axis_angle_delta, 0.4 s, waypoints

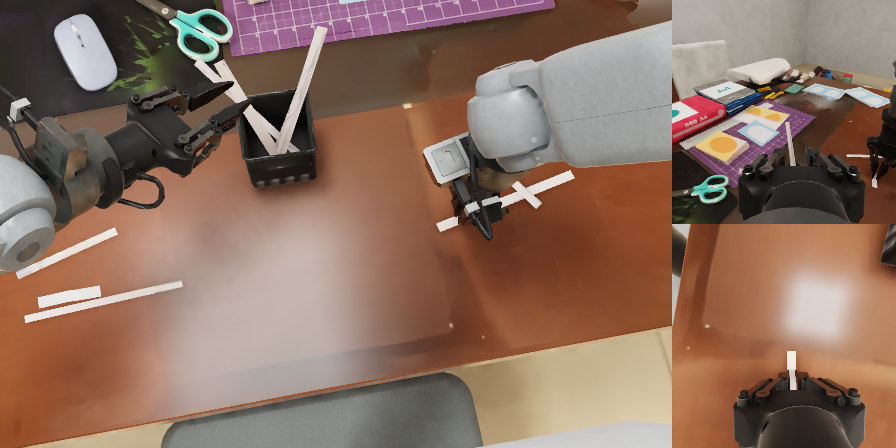R 417 -224 15, -2 4 -100, 97 23 -1, 11. L 526 25 231, 51 -74 -43, -81 -58 4, 30. Camera 113 -11 1061, 29 -5 -95, -17 -99 0

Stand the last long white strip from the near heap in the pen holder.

right position: 0.2 -0.7 4.7; rotation: 0.98 0.17 -0.06 12.6; gripper: 0.0
left position: -2.5 3.2 -1.1; rotation: 0.95 0.18 -0.26 10.2; gripper: 3.0
